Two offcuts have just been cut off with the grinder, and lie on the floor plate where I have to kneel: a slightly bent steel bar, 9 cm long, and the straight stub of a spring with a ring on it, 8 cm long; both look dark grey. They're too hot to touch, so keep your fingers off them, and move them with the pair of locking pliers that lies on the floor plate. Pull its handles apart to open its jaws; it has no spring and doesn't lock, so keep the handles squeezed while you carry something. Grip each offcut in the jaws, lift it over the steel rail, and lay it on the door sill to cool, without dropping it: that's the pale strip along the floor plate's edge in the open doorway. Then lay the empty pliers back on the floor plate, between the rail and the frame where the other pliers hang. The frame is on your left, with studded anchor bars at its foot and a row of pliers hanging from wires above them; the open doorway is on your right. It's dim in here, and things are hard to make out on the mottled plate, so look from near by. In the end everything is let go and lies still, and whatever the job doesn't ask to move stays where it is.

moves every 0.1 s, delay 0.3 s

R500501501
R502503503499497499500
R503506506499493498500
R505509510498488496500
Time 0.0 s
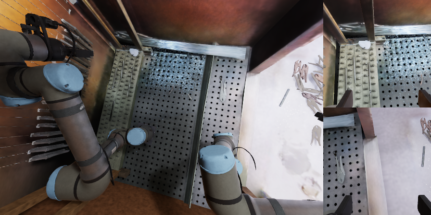C580 R659654255511588546596503471088 L398614328513588546597500474088

R506512514497485495500
R508516517496482494500
R508520521496479493500
R508522525496476492500
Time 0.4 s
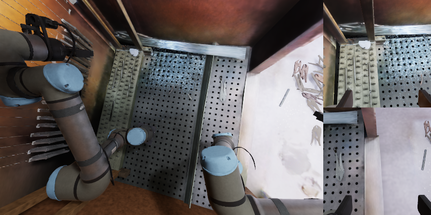C580 R660656258509589545598500481088 L398614328513588546597500474088

R507527529495473491500
R506531532495470491500
R505534535495467490500
R502537538495465490500
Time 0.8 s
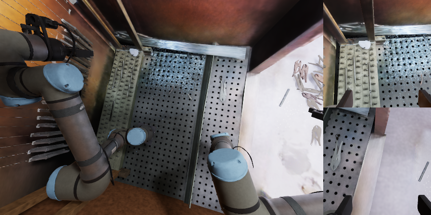C580 R663664266505591542599491509088 L398614328513588546597500474088

R499540542495464490500
R496543545495462490500
R492547546496461489500
R488549547496459489500
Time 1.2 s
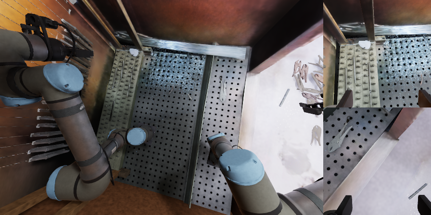C580 R664677279499593537585481550088 L398614328513588546597500474088

R483553548496458489500
R479555549495457490500
R475556548496457490500
R470557546496458490500
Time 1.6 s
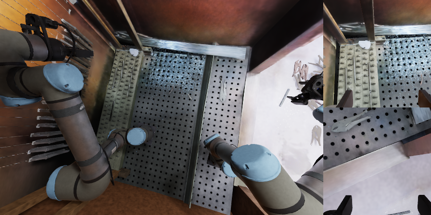C580 R661695296495595530546475585088 L398614328513588546597500474088

R466558544497458490500
R462559541496458491500
R460559538496458492500
R458558534496459492500
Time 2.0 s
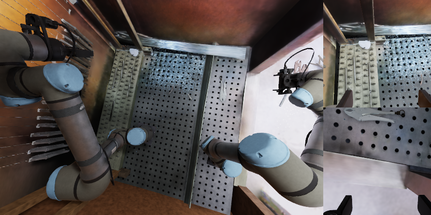C580 R652715313494597522491478597088 L398614328513588546597500474088

R457556531497461492500
R456554527497463493500
R456552523497464494500
R457550519497466494500
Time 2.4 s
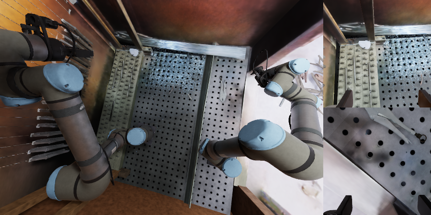C580 R637737327495599514441486579088 L398614328513588546597500474088

R459546516497469494500
R462542513497472495500
R465538509497475496500
R469532508498477497500
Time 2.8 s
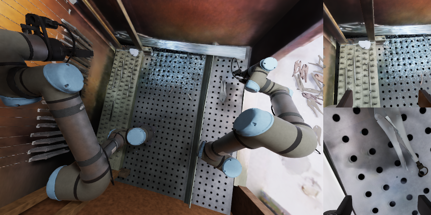C580 R621756335498600508411495545088 L398614328513588546597500474088

R473527505499481497500
R479522504499485498500
R485517502499490498500
R491510501499493499500
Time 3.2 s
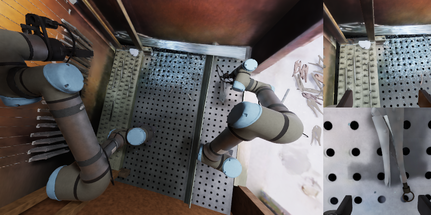C580 R608769339501600505401500515088 L398614328513588546597500474088

R496504501500497499500
R498501500
hold
hold
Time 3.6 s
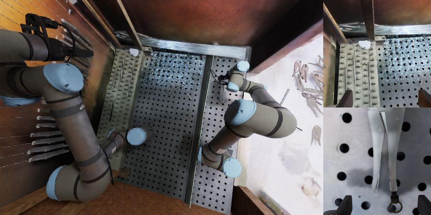C580 R603774340503600504400502502088 L398614328513588546597500474088

hold
hold
R500503506499500500460
R501506511498500500460
R501506510498500500460
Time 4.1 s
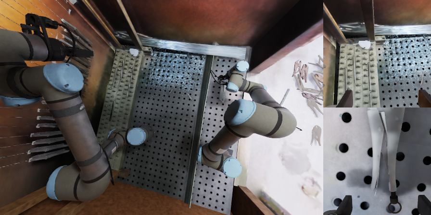C580 R603775339503600504400503502088 L398614328513588546597500474088

R501506504499500500460
R500507501500500500460
R500508501500500500460
R500508501500500500466
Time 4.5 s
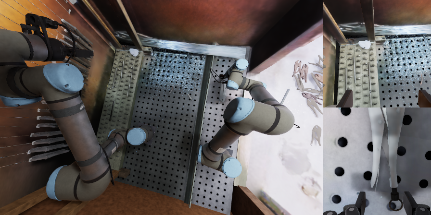C580 R603776342503600502400503502051 L398614328513588546597500474088

R500508501500500500482
R501508501501500500492
R501508501
R500509500
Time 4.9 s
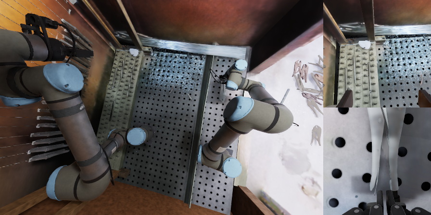C580 R603779342503600502400503502004 L398614328513588546597500474088

R500509500
R500509500
R500508500
R501507500
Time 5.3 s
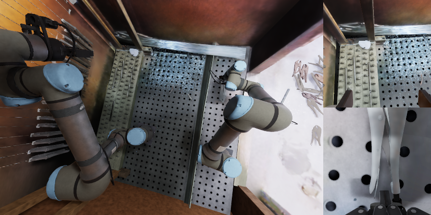C580 R603782343503600503400503502000 L398614328513588546597500474088

R502504501500500501518
R504502501500501501518
R508500502500503500534
R511500502500505500521
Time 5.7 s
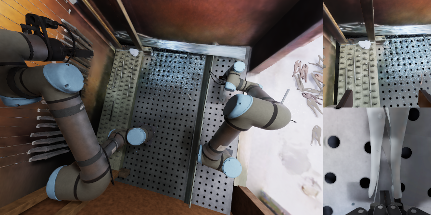C580 R603785342503600503400503502000 L398614328513588546597500474088

R512501503500506500530
R510502502500506501518
R506501500500505500514
R504499498500504500500
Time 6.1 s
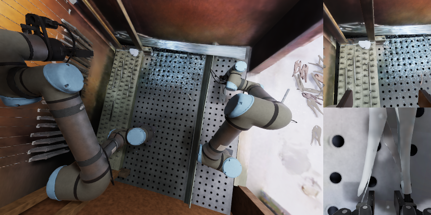C580 R606785343503600503400502506032 L398614328513588546597500474088

R501498494500505500460
R500498490500506500460
R499498487500507500460
R499499485500507500473
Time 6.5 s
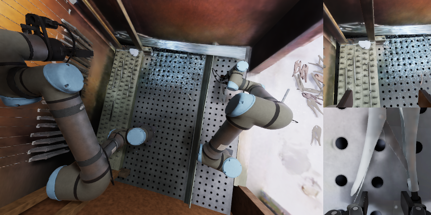C580 R608785343503600503401502512048 L398614328513588546597500474088

R499499488500506500489
R500499489500504500500
R500499490501503500500
R501499492501503500511
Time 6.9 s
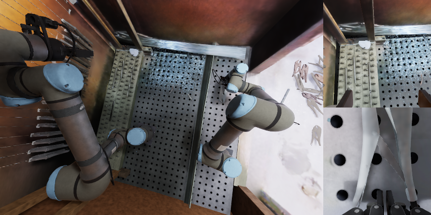C580 R608785338503600502402502521006 L398614328513588546597500474088

R502499496501503500511
R504498500500503500529
R506498500500503500520
R506499503500504500535
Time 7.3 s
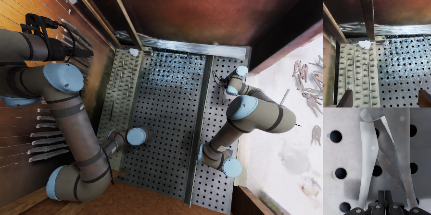C580 R607785334503600503403502525010 L398614328513588546597500474088

R507500505500504500522
R506502506500505500531
R507504505500505501520
R507505506500506501530
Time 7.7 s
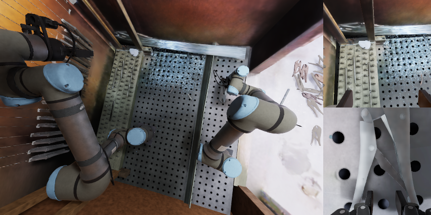C580 R609785335503600502404502529040 L398614328513588546597500474088

R507505507500506501518
R506505506500505500522
R505504504500503500510
R504502503500502500507
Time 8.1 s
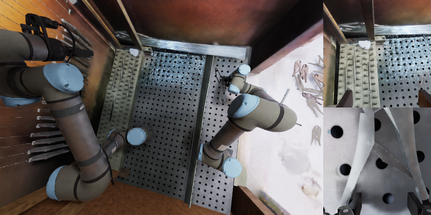C580 R611786337502600502406501535071 L398614328513588546597500474088

R503501502
R502497502
R501494502
R500488502500500500493
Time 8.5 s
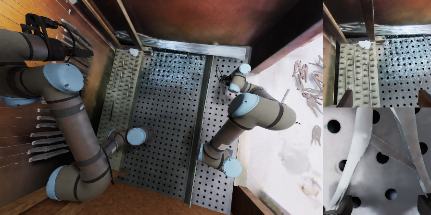C580 R613787338502600502408501539087 L398614328513588546597500474088

R500483502501500500493
R500486501501500500493
R499488499500499500479
R497488496500498500480
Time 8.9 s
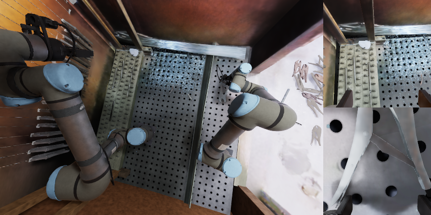C580 R613785339502600502408501539084 L398614328513588546597500474088

R498489497500498500480
R498492497500498500466
R499494498500498500470
R499495499500498500471
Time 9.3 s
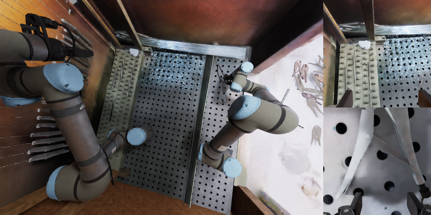C580 R613781338502600502408501538062 L398614328513588546597500474088

R499497500500499500487
hold
hold
hold
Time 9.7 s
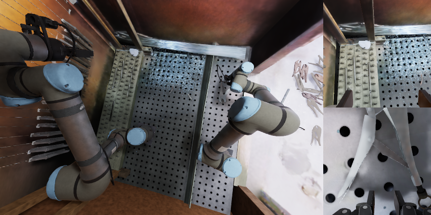C580 R612779337502600502407501536030 L398614328513588546597500474088

hold
R497499496500498500500
R493500491500497500500
R490501487500496500500
R490501487500496500500
R490501487500496500500
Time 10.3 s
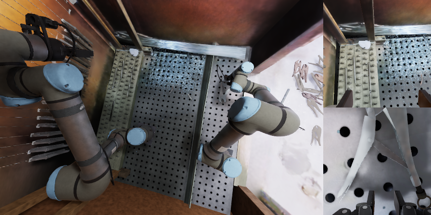C580 R612779337502600502406501535030 L398614328513588546597500474088

R490501486500496500500
R492501488500497500500
R492501488500497500500
R491501488500496500500
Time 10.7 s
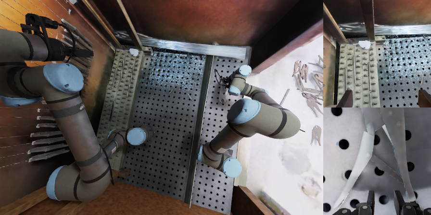C580 R608779332502600502405501530030 L398614328513588546597500474088

R490501487500496500500
R490500487500496500500
R490501487500496500500
R490501487500496500500
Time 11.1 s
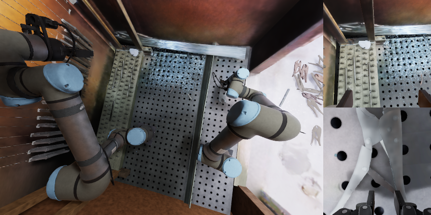C580 R605779327502600502403502526030 L398614328513588546597500474088

R492501489500497500500
R492502489500495500500
R492503488500493500500
R492504489500492500500
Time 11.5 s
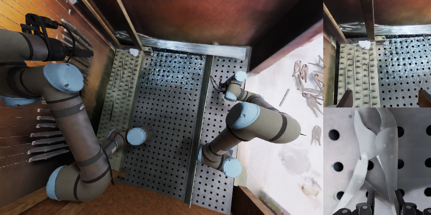C580 R601780323502600502402502521030 L398614328513588546597500474088

R494505492500496500500
R496506495
R498509497
R499511498
